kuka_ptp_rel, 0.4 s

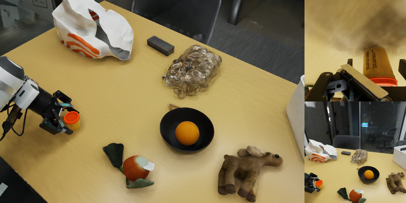R joints 14 -9 13 -161 -66 138 138, 370 69 23, 38 -51 -77, 80 60 0, 76. Camera 138 -466 735, 51 42 -75, 65 -76 1

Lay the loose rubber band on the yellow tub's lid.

PTP_REL {A1 5.06, A2 -10.65, A3 1.67, A4 -1.09, A5 16.22, A6 -5.34, A7 -10.91}
GRIP(74.5)
